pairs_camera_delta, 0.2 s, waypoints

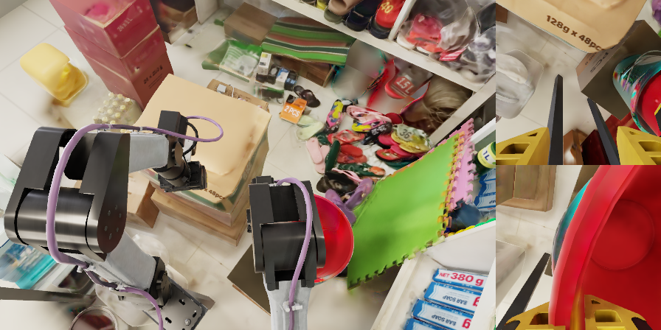R 55 179 898, 7 29 95, 97 22 -14, 5. L -146 48 782, 11 32 94, 99 -10 -8, 42. Camera 702, 0 -42 -91

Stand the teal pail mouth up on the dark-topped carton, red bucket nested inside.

R: position x=-1 y=+11 z=+8 rotation rx=-1.9 ry=-0.3 rz=-0.9 grip=-5 | L: position x=+0 y=+0 z=+0 grip=-1
